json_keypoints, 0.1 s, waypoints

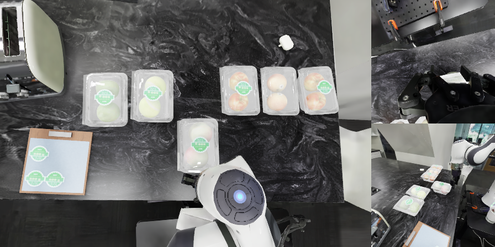R 349 60 92, -13 -5 -99, 33 94 -9, 68. Camera 461 173 700, 12 -11 -99, -6 -99 11
{"arm": {"points": [365.4, 66.3, 210.9, 335.1, 19.0, 96.0, 363.9, 101.8, 88.1]}}

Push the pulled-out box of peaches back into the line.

{"arm": {"points": [376.2, 59.0, 170.9, 356.8, 15.7, 52.1, 362.1, 104.0, 52.0]}}
